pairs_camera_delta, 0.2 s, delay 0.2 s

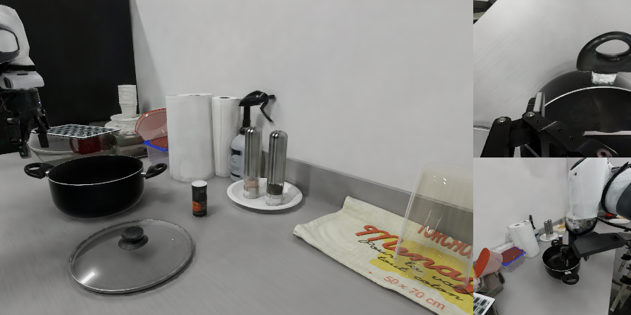R -518 -11 772, 4 94 33, -9 -32 94, 88. Camera 399, 2 -95 -31

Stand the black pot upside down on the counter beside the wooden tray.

position x=-32 y=-9 z=+22 rotation rx=-0.9 ry=+2.6 rz=-1.2
